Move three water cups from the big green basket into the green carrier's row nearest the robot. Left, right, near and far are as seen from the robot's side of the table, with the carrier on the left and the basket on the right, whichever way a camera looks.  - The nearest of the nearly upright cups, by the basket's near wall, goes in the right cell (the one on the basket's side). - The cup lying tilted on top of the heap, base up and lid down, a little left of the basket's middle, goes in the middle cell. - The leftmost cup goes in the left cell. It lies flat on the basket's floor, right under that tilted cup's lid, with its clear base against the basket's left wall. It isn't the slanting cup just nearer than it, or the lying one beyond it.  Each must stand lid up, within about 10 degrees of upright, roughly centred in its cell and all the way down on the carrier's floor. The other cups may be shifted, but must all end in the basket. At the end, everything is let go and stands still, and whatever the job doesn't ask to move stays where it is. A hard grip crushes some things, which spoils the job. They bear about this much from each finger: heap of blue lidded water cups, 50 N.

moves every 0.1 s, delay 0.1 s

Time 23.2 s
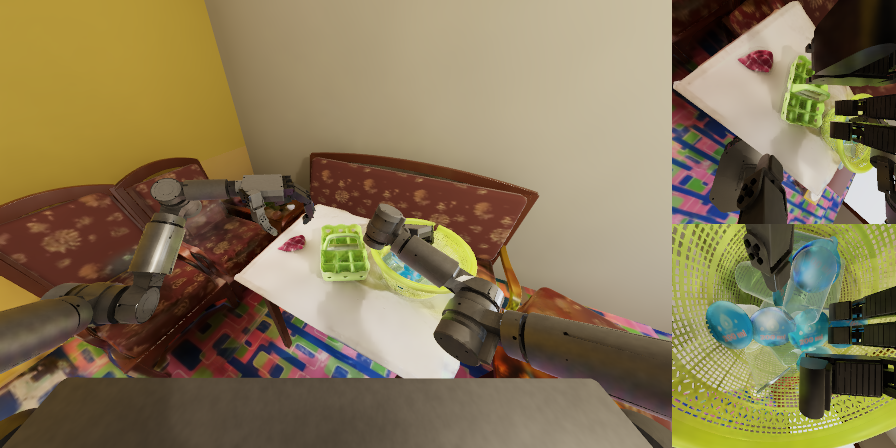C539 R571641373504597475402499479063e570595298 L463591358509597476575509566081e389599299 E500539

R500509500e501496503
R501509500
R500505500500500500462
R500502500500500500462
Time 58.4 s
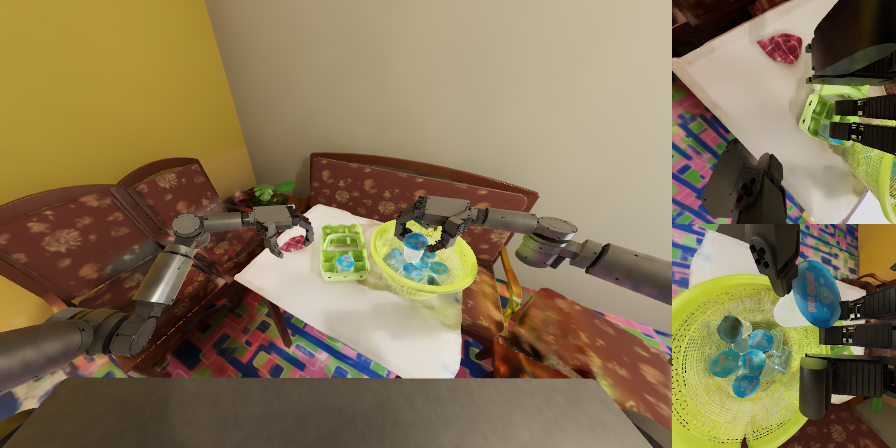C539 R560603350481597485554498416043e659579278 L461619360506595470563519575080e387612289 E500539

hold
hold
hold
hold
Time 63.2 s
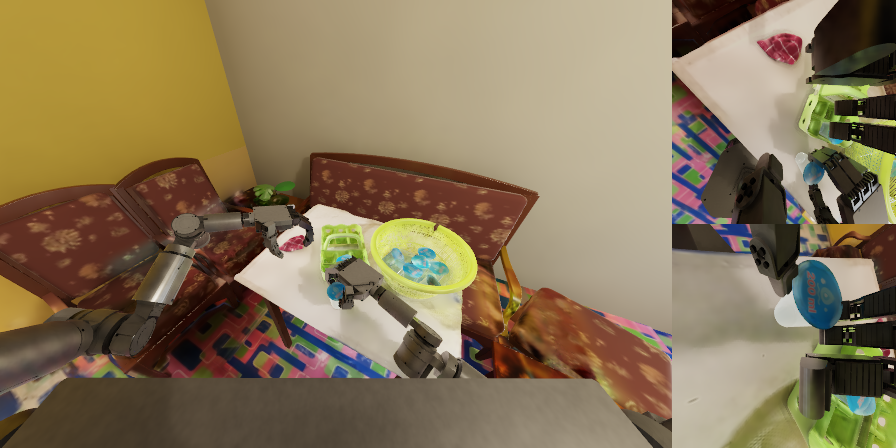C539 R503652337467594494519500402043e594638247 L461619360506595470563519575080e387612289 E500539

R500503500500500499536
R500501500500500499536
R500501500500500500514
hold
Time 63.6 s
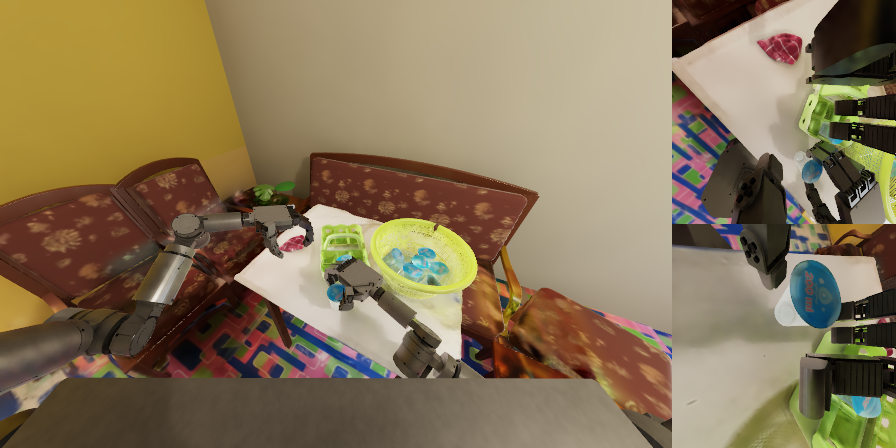C539 R503653337468594494519500402072e593638247 L461619360506595470563519575080e387612289 E500539

hold
hold
R500494500
R500488500
R501487500
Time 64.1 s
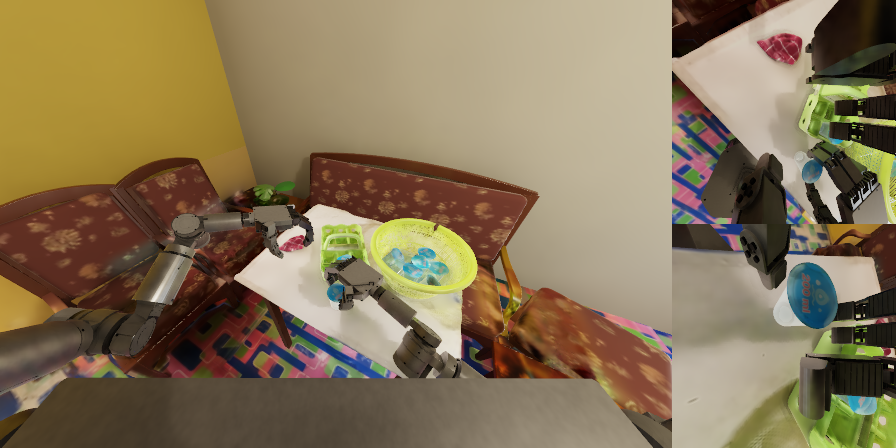C539 R503651337468594494519500402073e594638248 L461619360506595470563519575080e387612289 E500539

R501488500
R501487500
R501486500
R501490500
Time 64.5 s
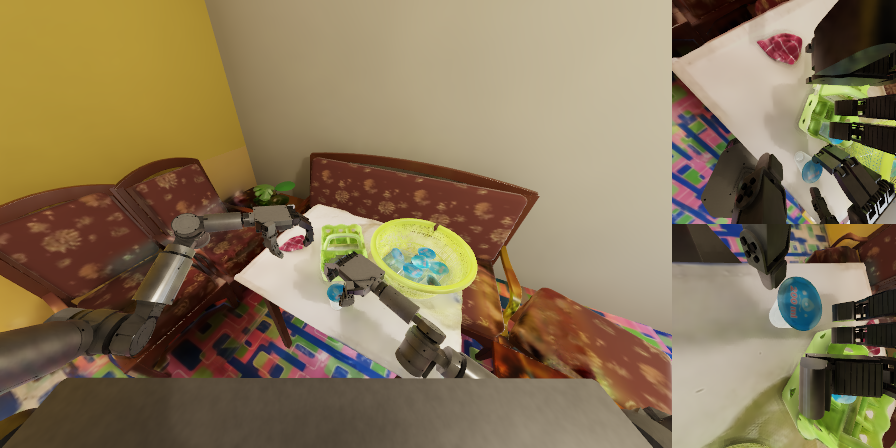C539 R503645337467594494519501402073e597638251 L461619360506595470563519575080e387612289 E500539

R502490499500500500516
R502488499500500500516
R502487499500500500508
R502487499e499499504
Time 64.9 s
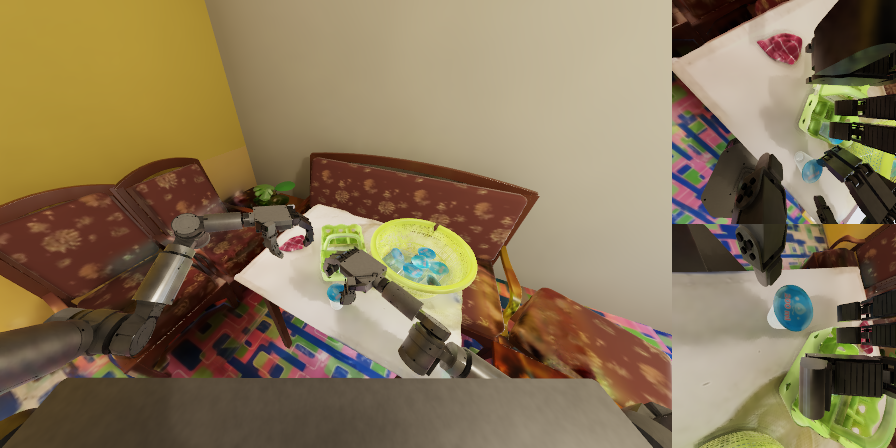C539 R504640337467594494519501402087e599637255 L461619360506595470563519575080e387612289 E500539

R501491500e496500501
R500496499
hold
hold
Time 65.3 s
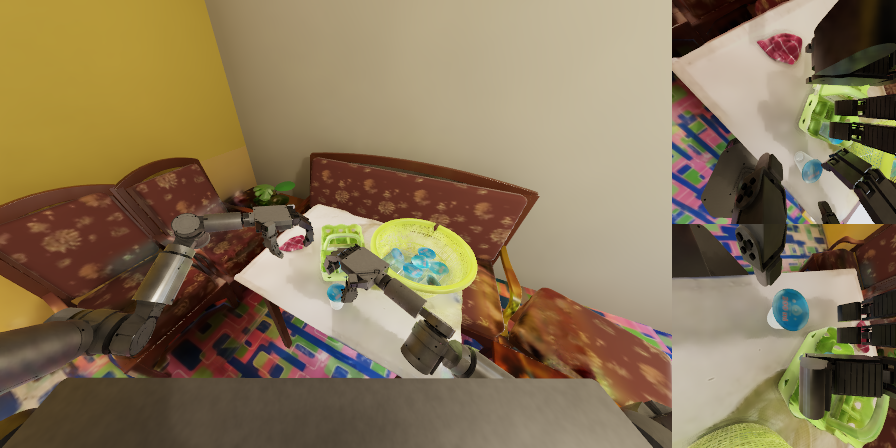C539 R504637337467594494519500402087e599637256 L461619360506595470563519575080e387612289 E500539

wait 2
R501499503499500500500e500499504
R505497511498502498500e502496515
R509493519496503497500e505491528
R514488526494504496500e508484540
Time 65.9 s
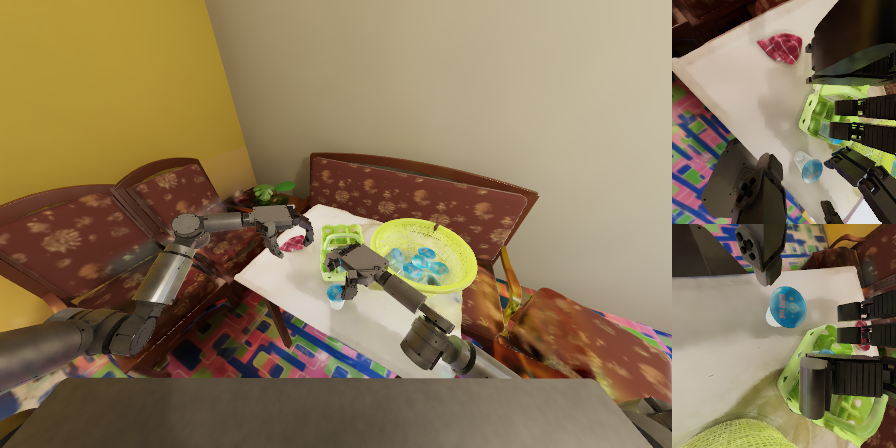C539 R505636340469595492517498402087e599635261 L461619360506595470563519575080e387612289 E500539

R519484530492505494500e509477548
R524480532491505492500e510469553
R528475529490506491500e512461555
R532470524490507489500e512454553
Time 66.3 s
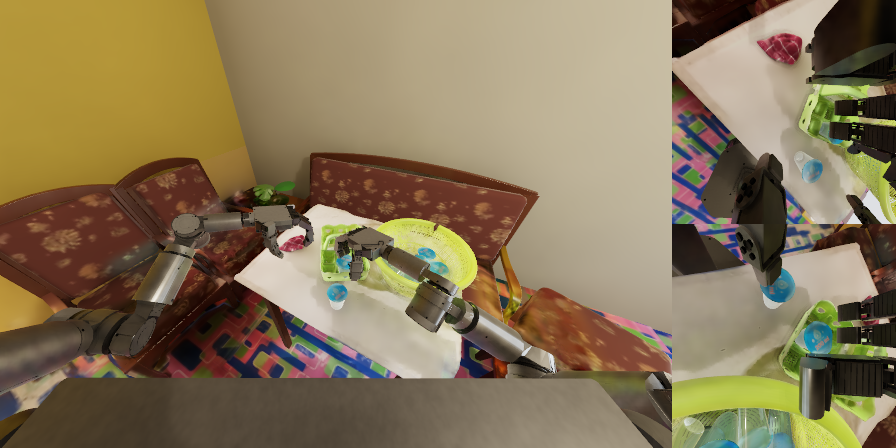C539 R514629352477596482509484402088e603624280 L461619360506595470563519575080e387612289 E500539

R536467519491507487500e512448549
R538465513492507487500e512445542
R539465507492508487500e511446534
R537466501493508488500e509449526
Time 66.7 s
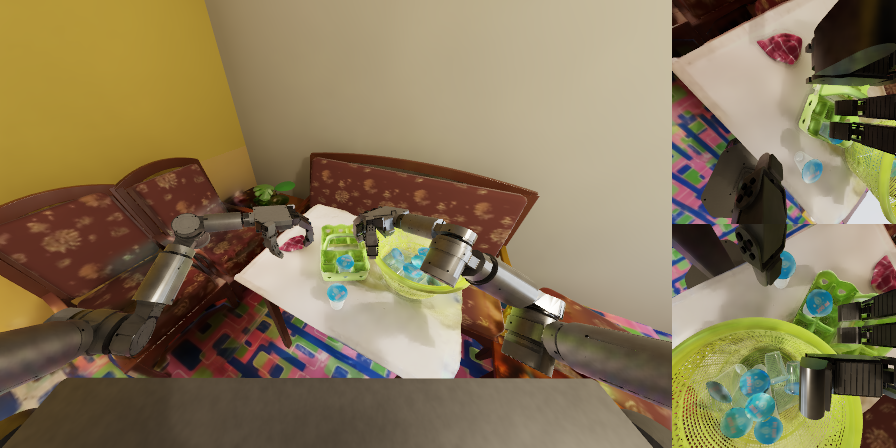C539 R530615360492595471494471405088e608603299 L461619360506595470563519575080e387612289 E500539

R532470497495506490500e509456519
R525477496497505492500e507467512
R516486497498503495500e503480506
R506495499e501493502
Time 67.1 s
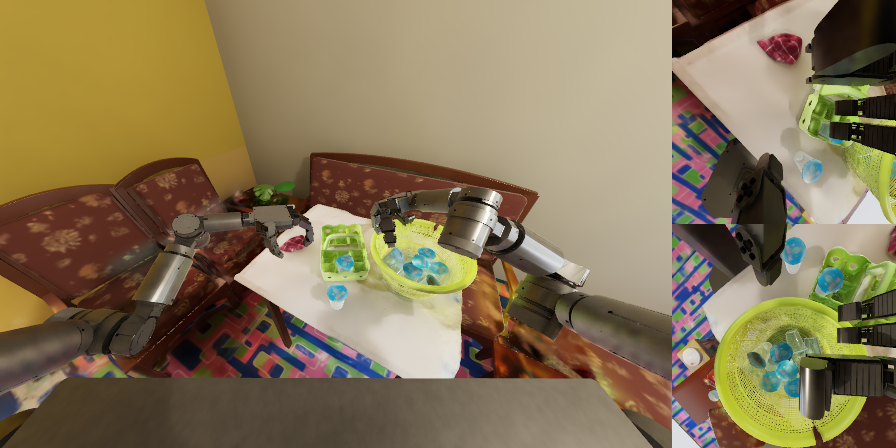C539 R542604359502594465481466408088e611587307 L461619360506595470563519575080e387612289 E500539

hold
hold
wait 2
R507507506499502499500e501502499
R526525522496507495500e504507497
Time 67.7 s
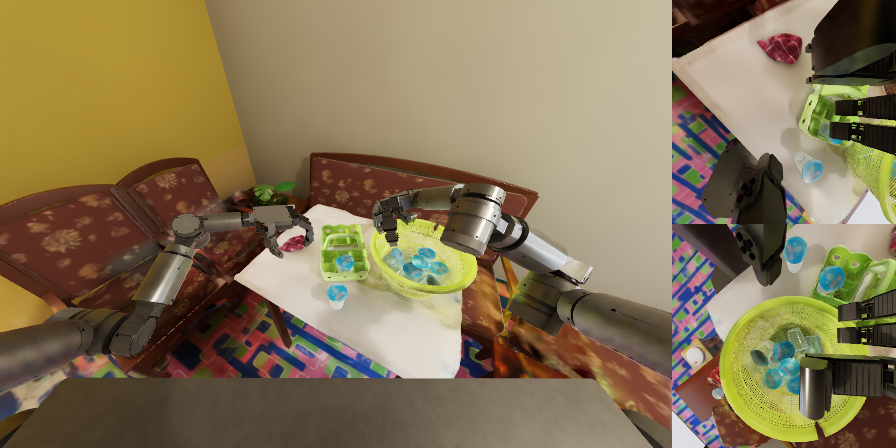C539 R543603359503593464480465408088e611586307 L461619360506595470563519575080e387612289 E500539

R549546534492511490500e508512494
R562557534490513489500e510515492
R561555526490512490500e509514492
R543539514493508493500e506509495
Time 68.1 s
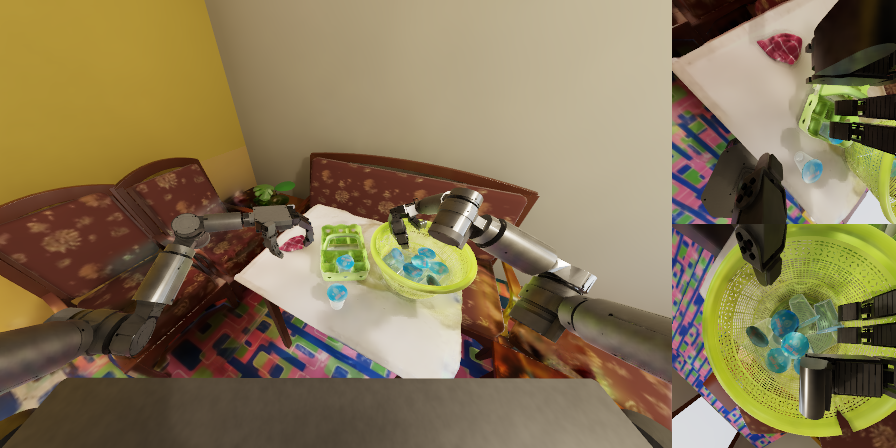C539 R563622371509588453462459417088e614590305 L461619360506595470563519575080e387612289 E500539

R517516504497503498500e503504497
R503503501
hold
hold
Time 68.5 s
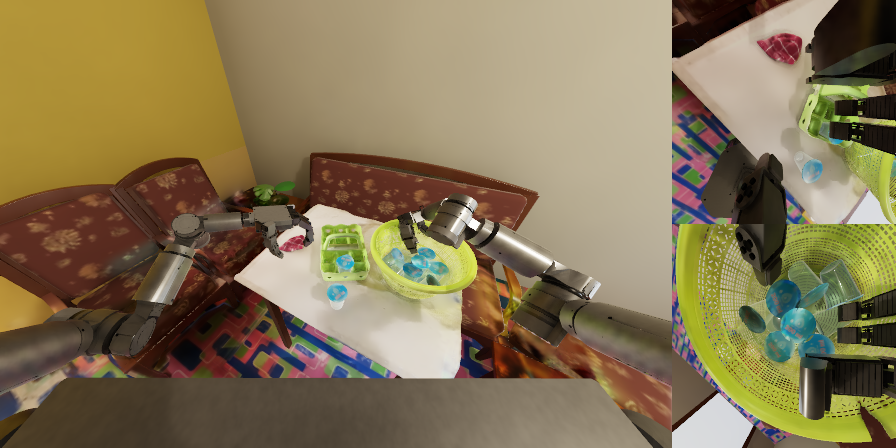C539 R573630373510585448455457421088e616592304 L461619360506595470563519575080e387612289 E500539

hold
L506504498e501501499
L521515493e504506495
L538527487499499500500e509511490
L552535478e512516485
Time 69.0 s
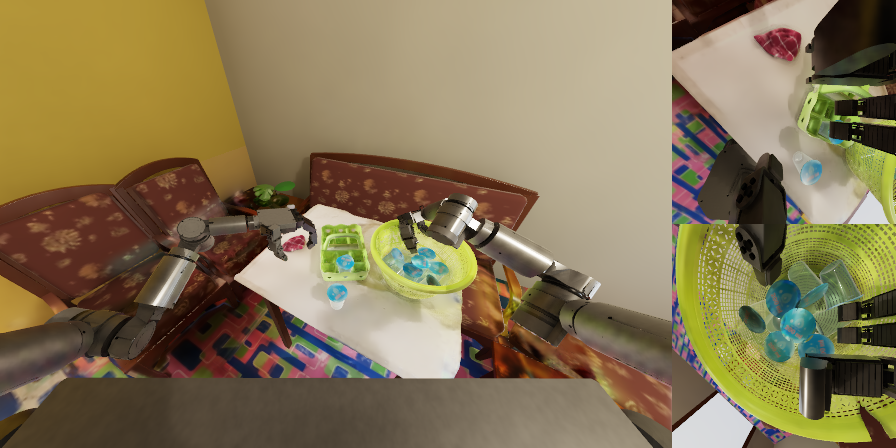C539 R572630373510585448455457421088e616592304 L466623359506595470563519575080e387613287 E500539

L558538469499500499500e513517482
L558535463500500497500e512517480
L553528461e511515481
L541520466500500498500e509511485
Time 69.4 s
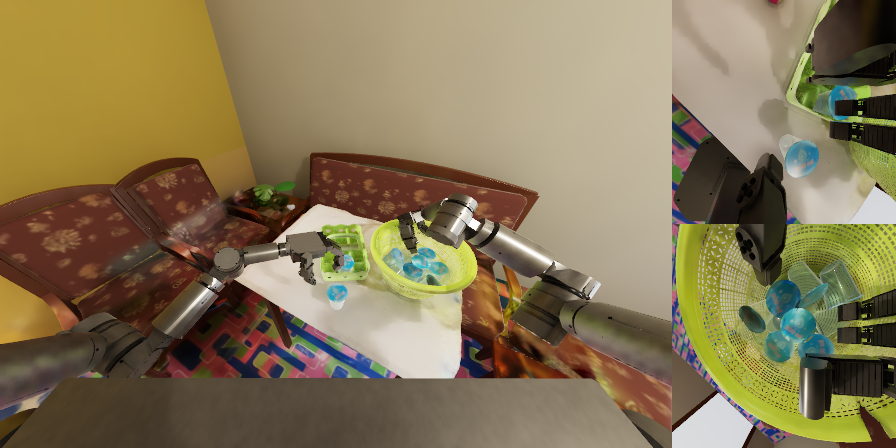C539 R573630373510585448455457421088e616592304 L490638346508595470563519575080e392620280 E500539

L525511479e505507490
L509504492e502503496
L502501498
hold
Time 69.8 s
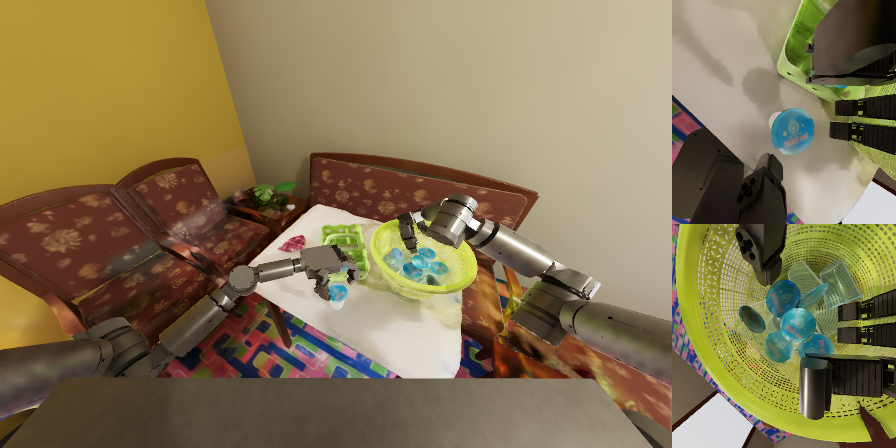C539 R573630373510585448455457421088e616592304 L499642338510595470564517575080e395623276 E500539

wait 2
L499506501502500497507
L499512501503500495507
L500509498500500497500
L500507498499500498500
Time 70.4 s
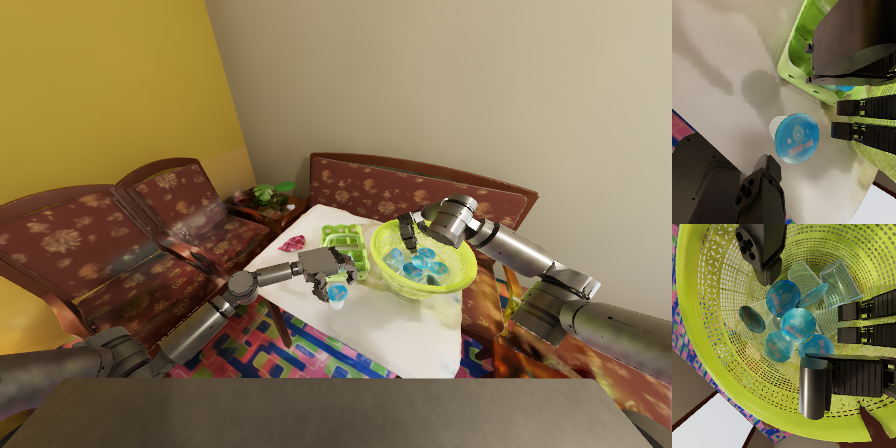C539 R572629373510585448455457421088e616592304 L498645338512596473564513576086e396625273 E500539

L499510500501500498500
L500511499
L501509499
L501509500
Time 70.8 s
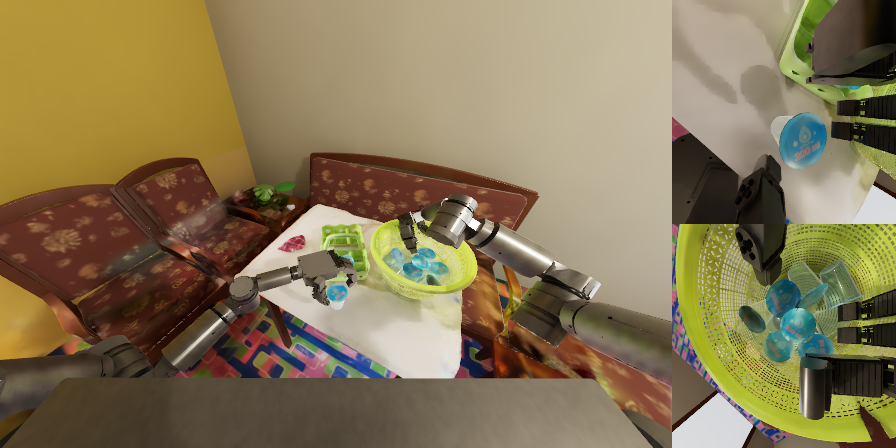C539 R573629373510585448455457421088e616592304 L498649338514595474564511576086e398627270 E500539

L501509500
L501509500
L501508500
L501504500500500500460
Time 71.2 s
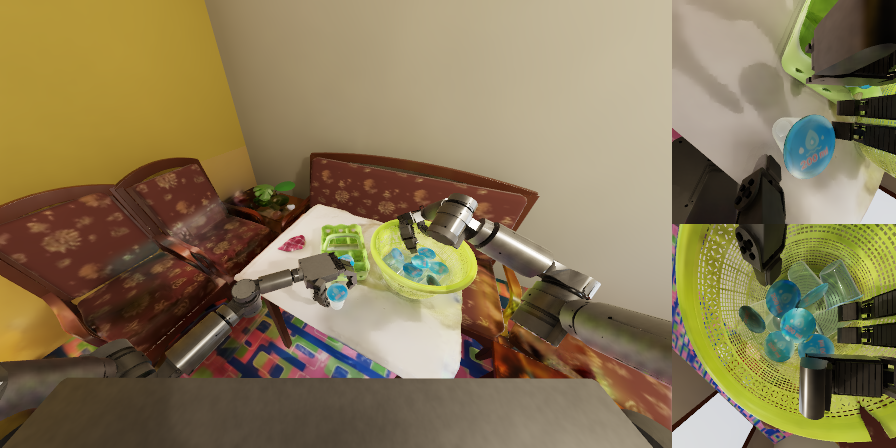C539 R573629373510585448455457421088e616592304 L498652339514595474564511576086e400628269 E500539

L500501500500500500460
hold
L500500500500500500491
L500500500500500500493
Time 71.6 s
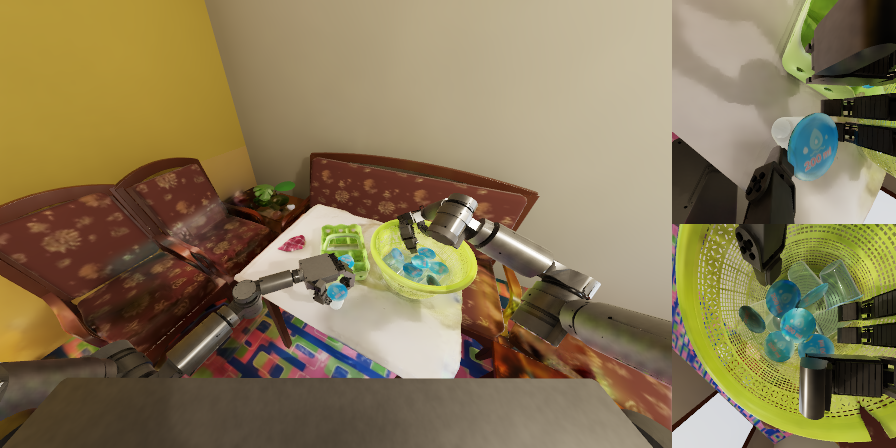C539 R573629373510585448455457421088e616592304 L499653339514596474564511576044e400628269 E500539

hold
hold
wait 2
L501495500
L501489500
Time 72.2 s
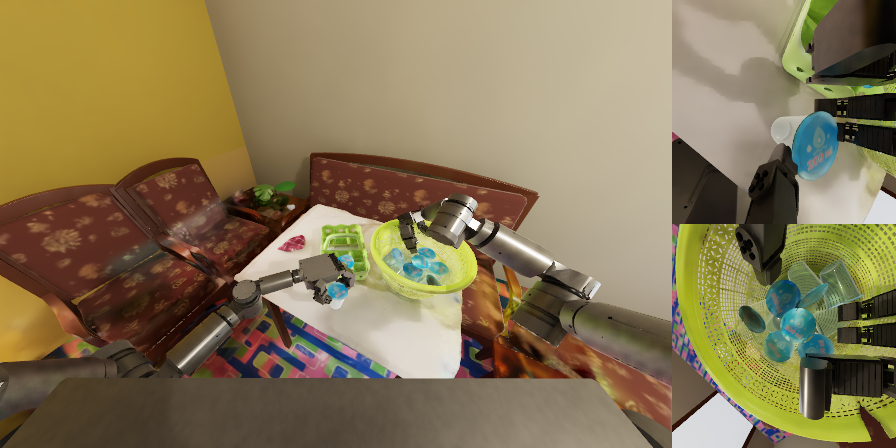C539 R573629373510585448455457421088e616592304 L499653339514595474564511576039e400628269 E500539

L500489501
L501489503500497499500
L502488503500495498500
L503487504500496499500
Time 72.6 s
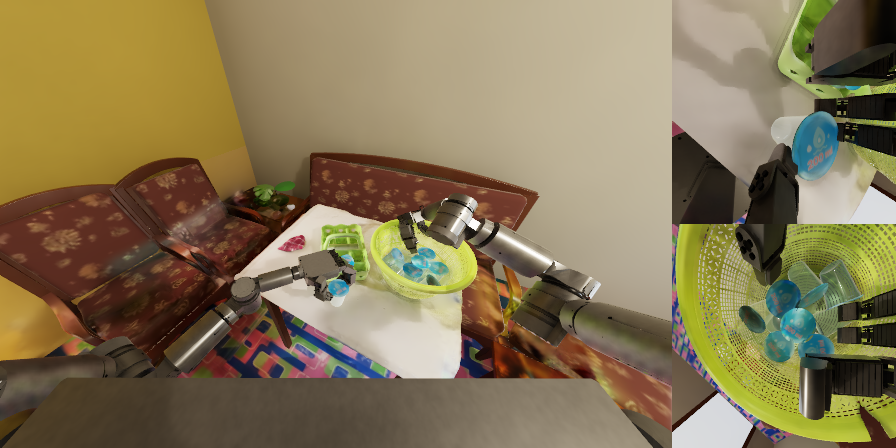C539 R573629373510585448455457421088e616592304 L499647339517595474562510578039e399627270 E500539

L503487504500496499500
L501492503500497499500
L503493503500496499500
L505490505500494499500
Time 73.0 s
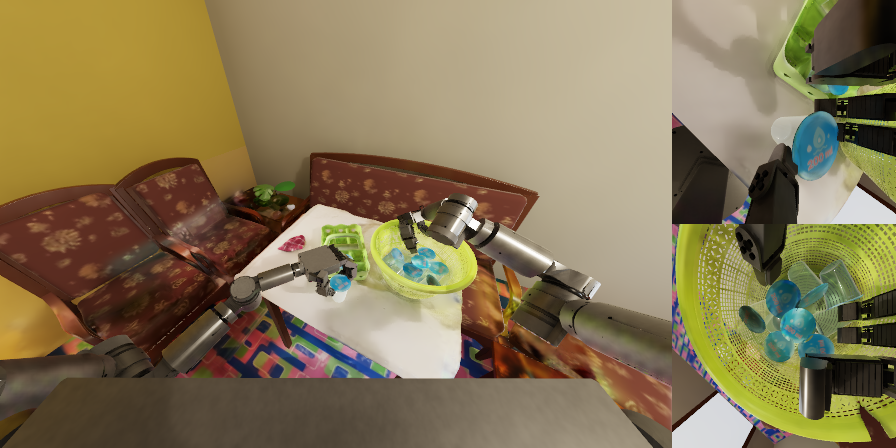C539 R573629373510585448455457421088e616592304 L501643340520594474558510581039e398627270 E500539

L505488507500494499500
L505488508500494498500
L505489507500493498500
L503493504500496499500
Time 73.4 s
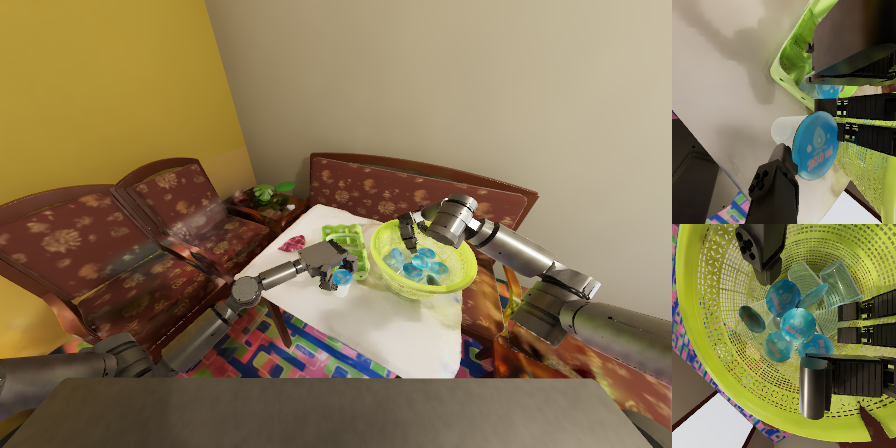C539 R573629373510585448455457421088e616592304 L502639343525594475550510586039e399627271 E500539

L504494506501496499500
L506492507500493498500
L507491509500492498500
L507492509500493499500
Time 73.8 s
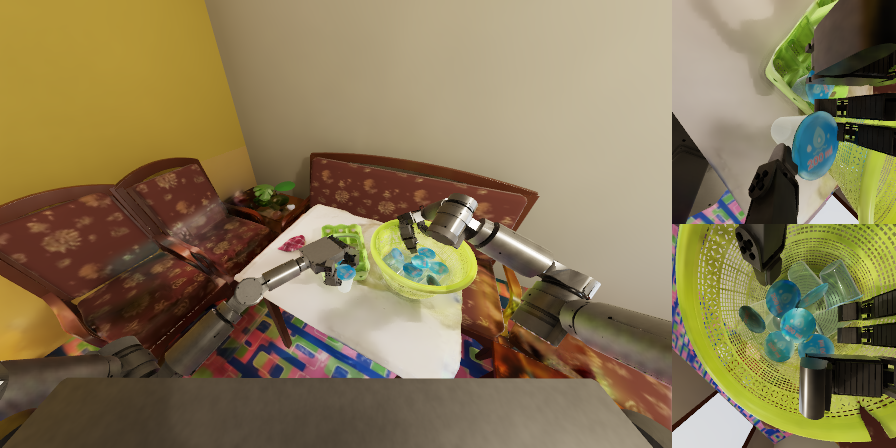C539 R573629373510585448455457421088e616592304 L505635345529593477543509590039e403627269 E500539

L507492508499493498500
L507492509499493498500
L507494510499492498500
L507494511500492498500
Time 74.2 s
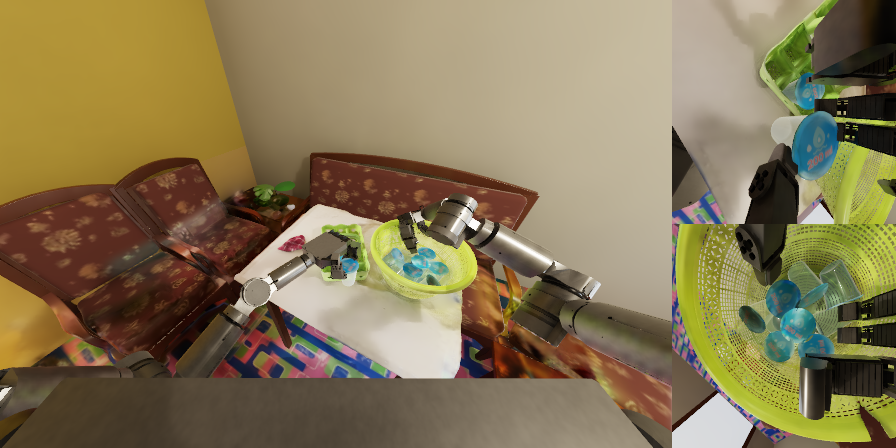C539 R573629373510585448455457421088e616592304 L508632349534592479534509594039e413628264 E500539

L508494511500492497500
L507495509499493497500
L505496509499494498500
L505498510499493498500
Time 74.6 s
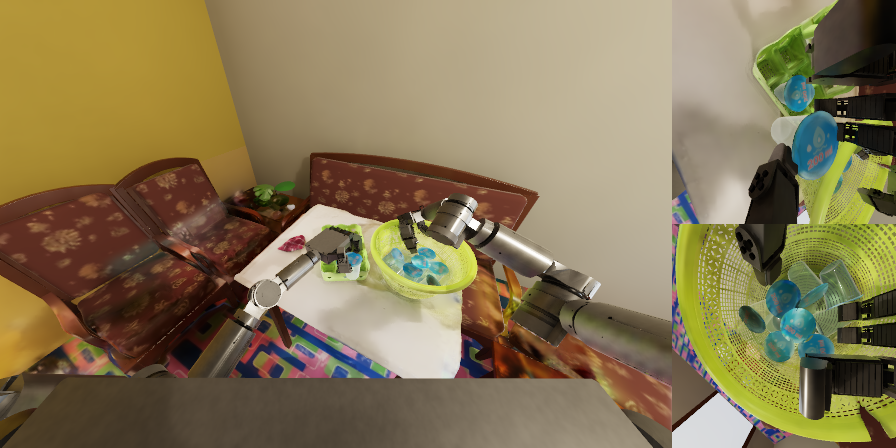C539 R573629373510585448455457421088e616592304 L511630353539591482524508597039e423627260 E500539

L505498511499493498500
L505498510500494498500
L504499508500495498500
L503498508500495499500
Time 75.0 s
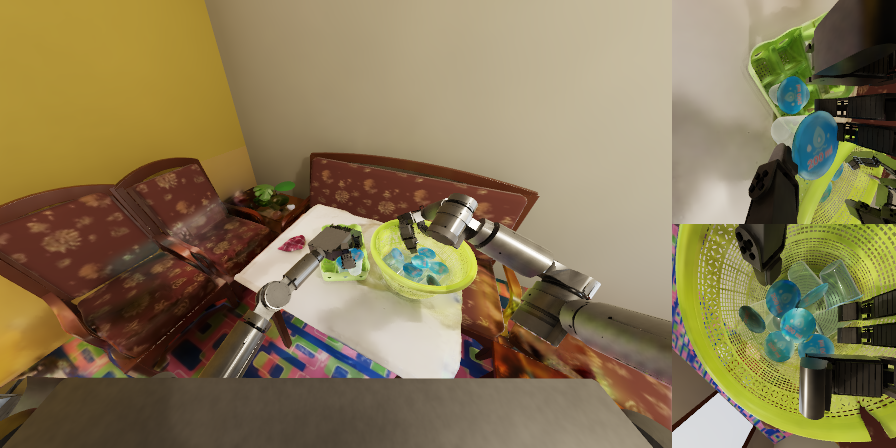C539 R573629373510585448455457421088e616592304 L513630357543589485515509598039e430625258 E500539

L502499506499497499500
L502499505499497499500
L502500506500497499500
L503500505500497499500
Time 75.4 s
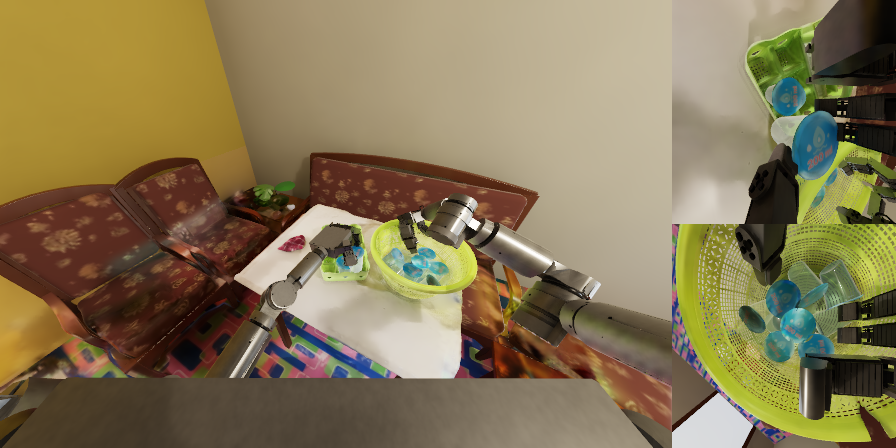C539 R573629373510585448455457421088e616592304 L513630360544589487510510599038e434623257 E500539

L502499505500497499500
L502499505500497499500
L502499505500497499500
L502499504
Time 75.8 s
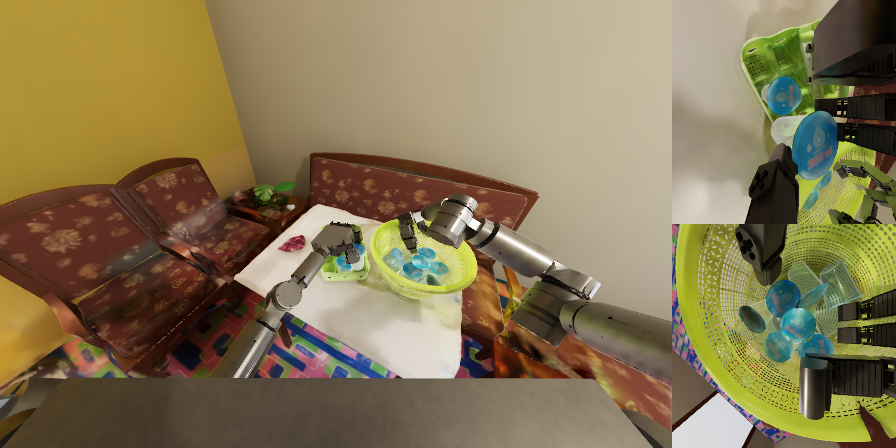C539 R573629373510585448455457421088e616592304 L515629362546588489506510599038e437622257 E500539

L501500503500498499500
L500500503
L501499503500498500500
L501499503
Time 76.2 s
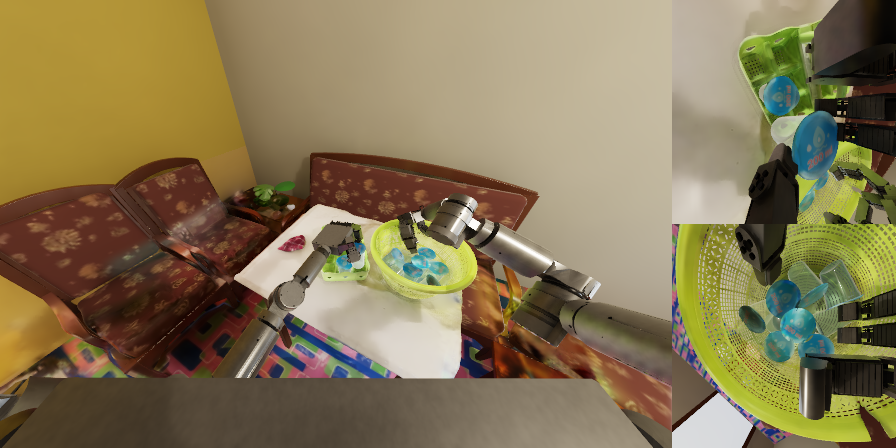C539 R573629373510585448455457421088e616592304 L515629363547588490503510599038e438621257 E500539

L501499502500499499500
L501500502
L501500502500498500500
L500500503
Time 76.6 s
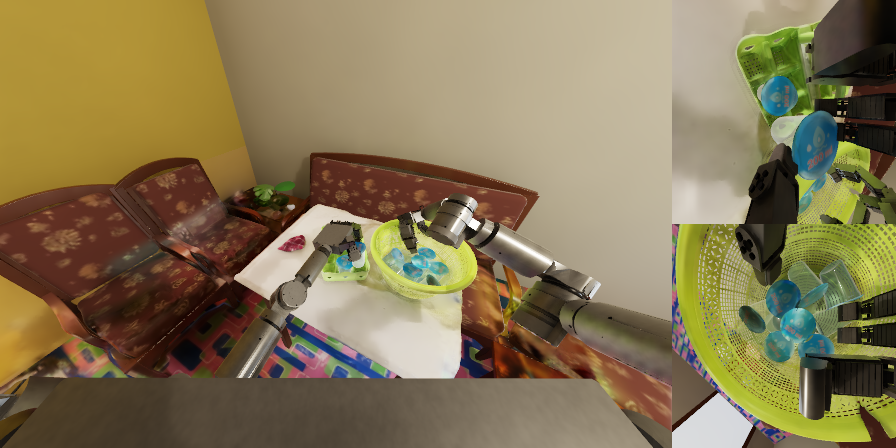C539 R573629373510585448455457421088e616592304 L515629365548587491501510600038e439620257 E500539

L501500503499499499500
L501500502
L501499502500498499500
L501499503
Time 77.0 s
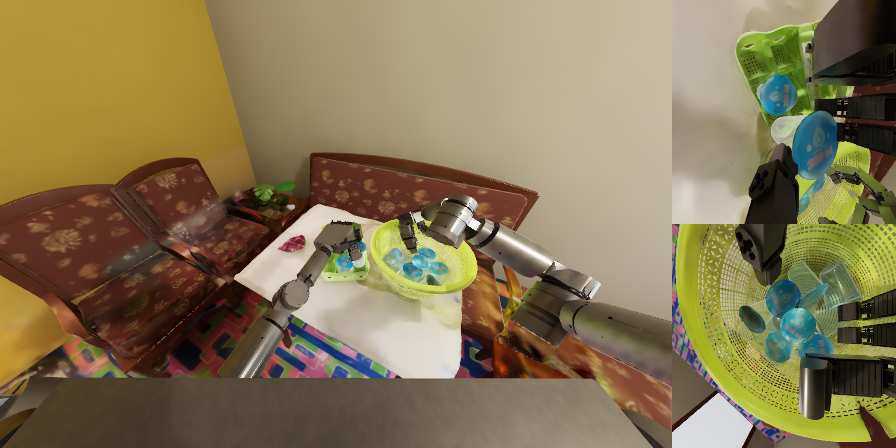C539 R573629373510585448455457421088e616592304 L516629365549587491500511599038e440619257 E500539

L501499503
hold
hold
hold
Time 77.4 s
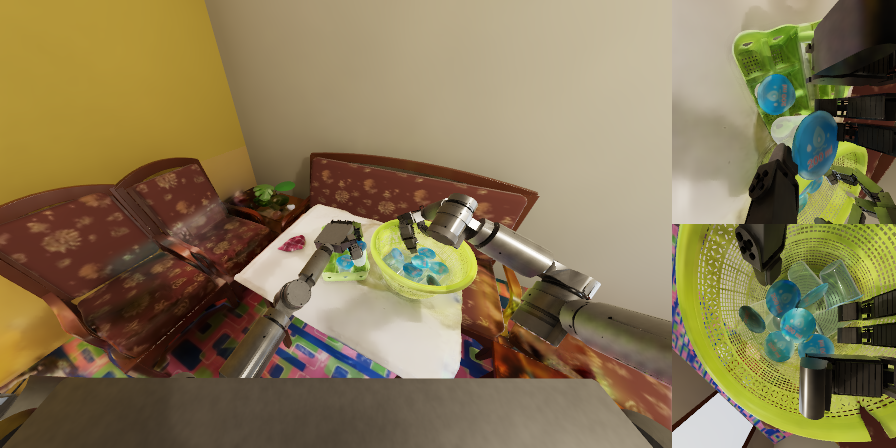C539 R573629373510585448455457421088e616592304 L516629366549587491499511599038e440619258 E500539

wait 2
L501504504501499498500
L502508509503498496500
L501508509503499497500
L501508507502499498500
L503511506501499498500
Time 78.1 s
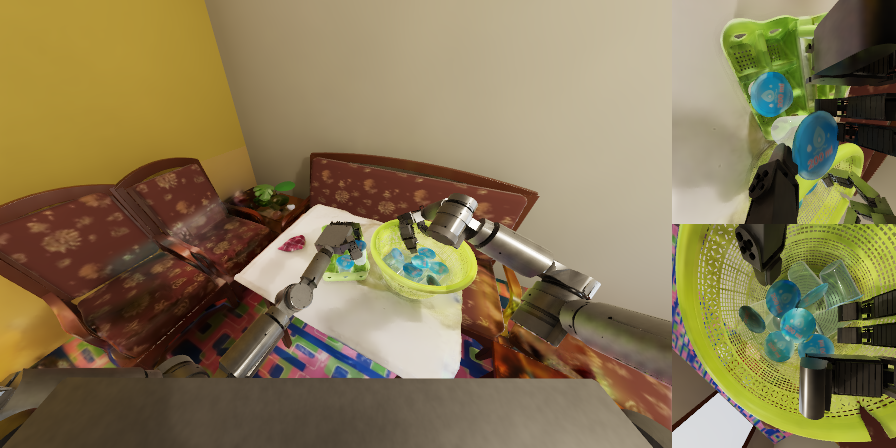C539 R573629374510585448455457421088e616592304 L517632369553584495497508600038e435620263 E500539

L503511506501499498500
L502511504
L502513502e490497514
L501508500e491497512
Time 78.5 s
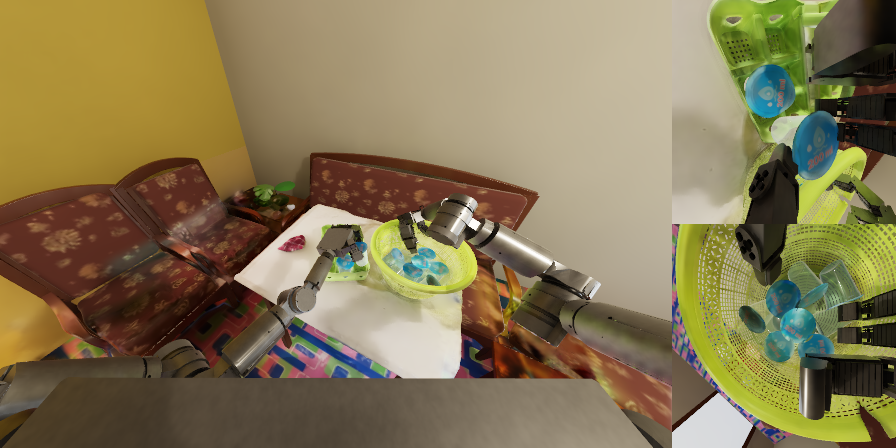C539 R573629374510585448455457421088e616592304 L519636370556583496497507600038e433618268 E500539

L501505501501501503500
L504508500500501507500
L506509500500501511500
L508509499499501513500
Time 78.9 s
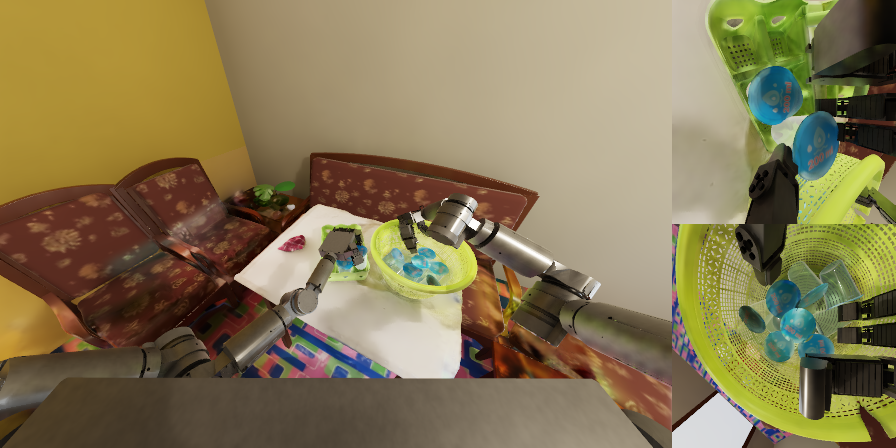C539 R573629374510585448455457421088e616592304 L519641370548588496497506600038e432617271 E500539

L506510499499501510500
L505512498500501507500
L502510499500500505500
L501510500500500503500
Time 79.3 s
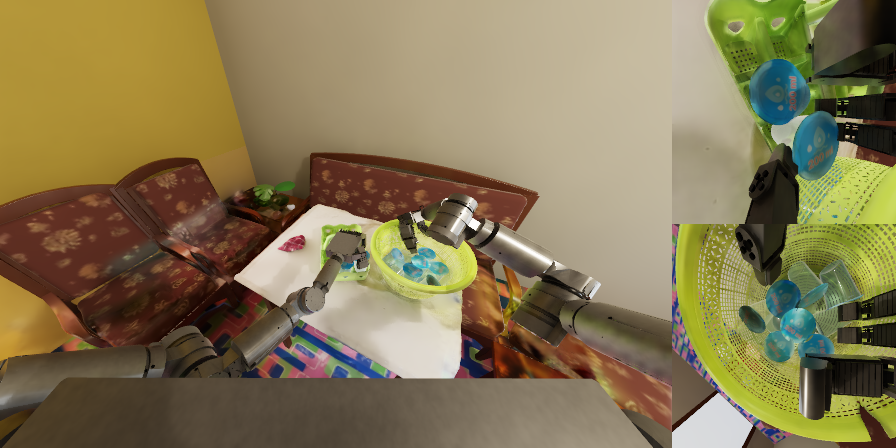C539 R573629373510585448455457421088e616592304 L521646370536593494497507600038e436613272 E500539

L502512500501500502500
L501508500
L500507499501500502500
L501511498501500502500
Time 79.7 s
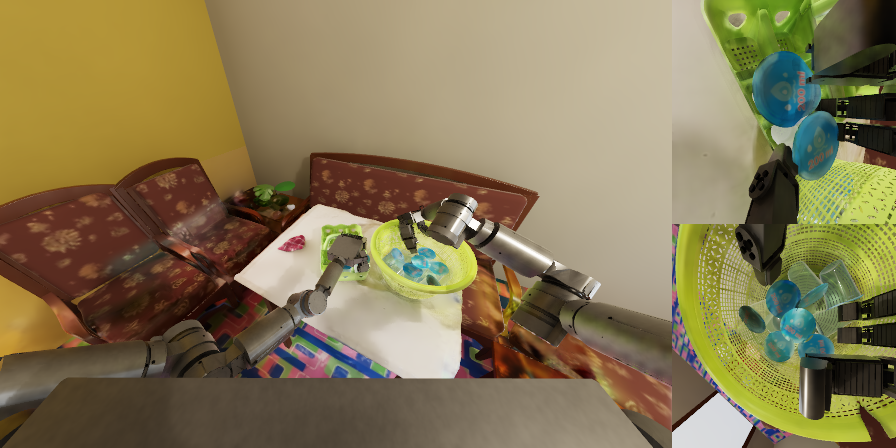C539 R573629373510585448455457421088e616592304 L521650370533594495497506600038e437612273 E500539

L501507499501500501537
L500500501501500500537
L500500500500500500513
hold
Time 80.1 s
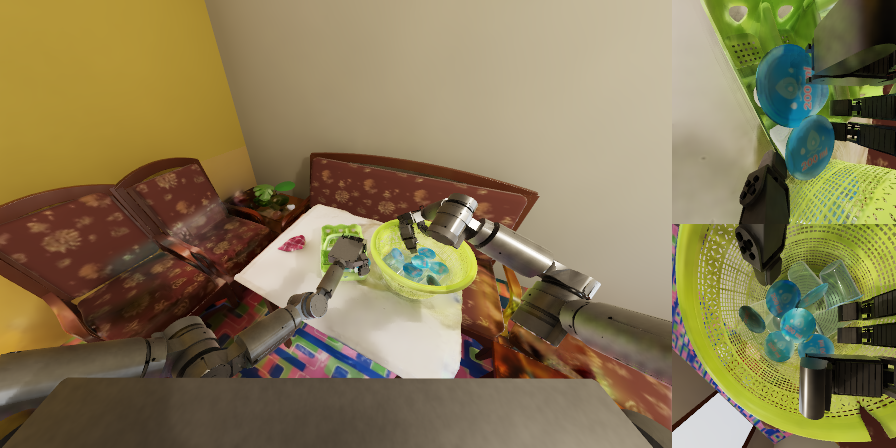C539 R573629373510585448455457421088e616592304 L522652369532595496497505600068e437611274 E500539

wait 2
L500494500
L499488500
L500492500
L499493499
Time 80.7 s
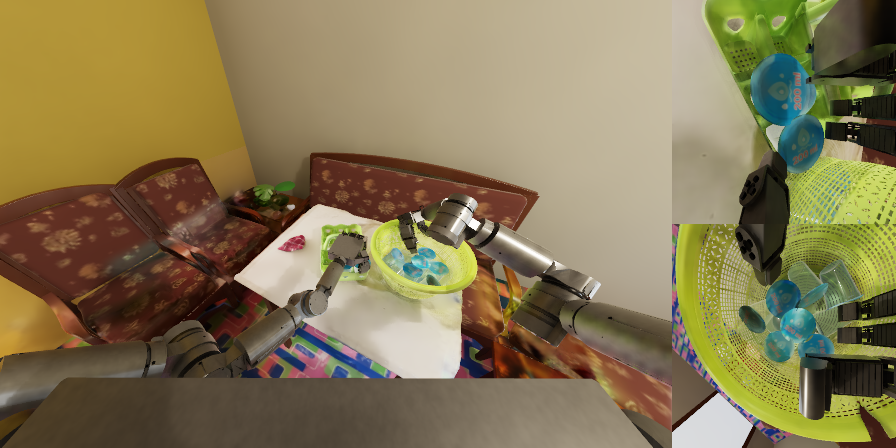C539 R573629373510585448455457421088e616592304 L522648370532595497497504600068e437612273 E500539

L498489499
L499491499
L497492498
L495489498
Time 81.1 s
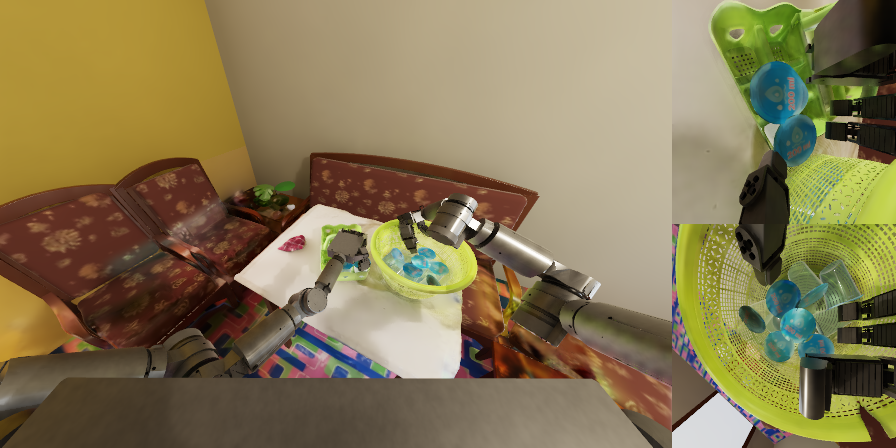C539 R573629373510585448455457421088e616592304 L521644370532595497497504600068e438614270 E500539

L495489497
L497494498
L497494498500500500506
L494490498500500500506
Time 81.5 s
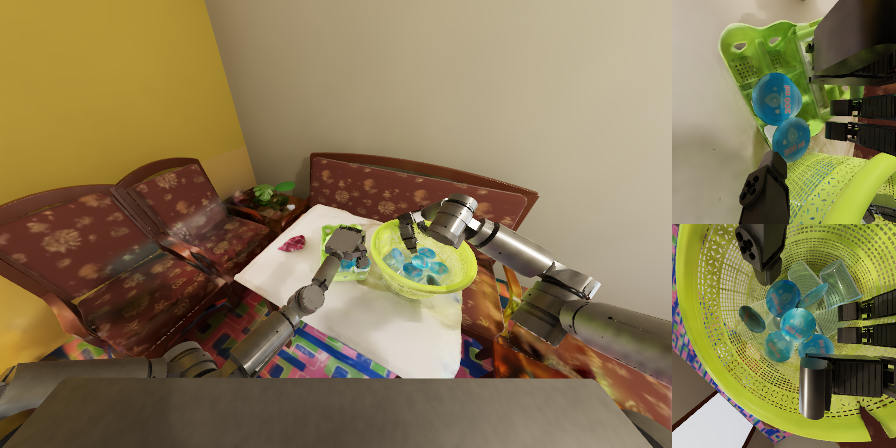C539 R573629374510585448455457421088e616592304 L519640369532595497497504600070e439616266 E500539

L493489498
L494491497
L497495498
hold
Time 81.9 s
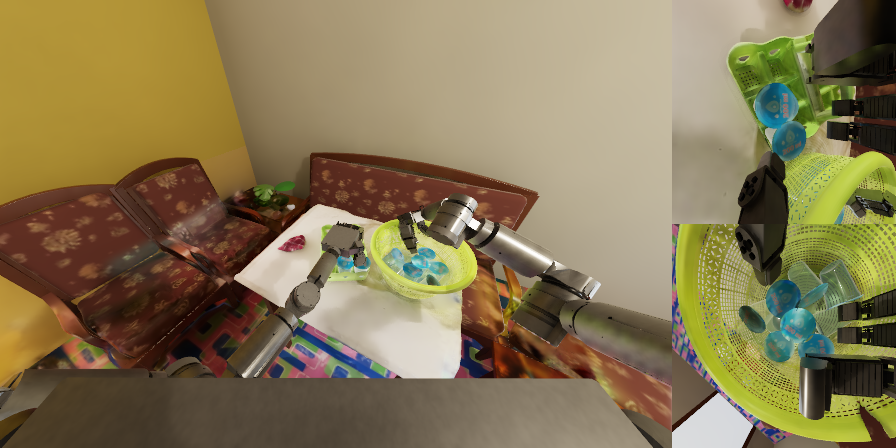C539 R573629374510585448455457421088e616592304 L516636368532595497497504600073e441617262 E500539

hold
hold
hold
R500504500500498499514 L495497501500501500500
R501507501500497499513 L490494502500502500500
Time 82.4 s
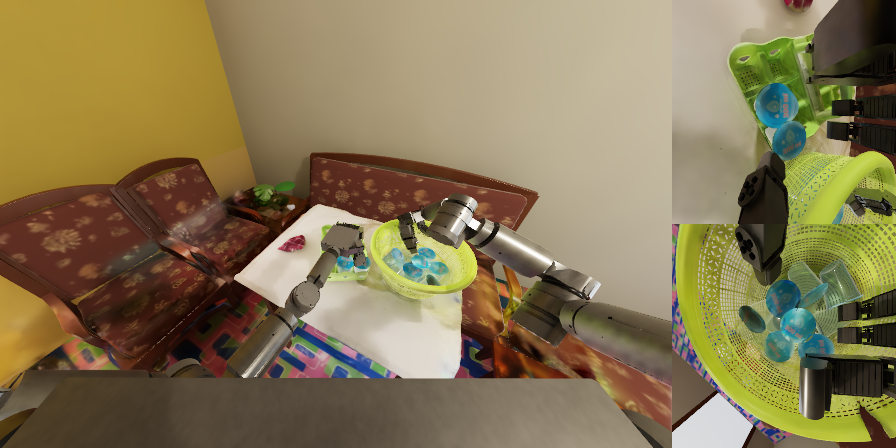C539 R572629374510585448456458421092e616592303 L516635368532595497497504600073e441617261 E500539

R501509502500496500507 L488494503500503500500
R501509502500495500500 L489494502
R501509502500496500500 L488494503500502501500
R501506501 L493497502
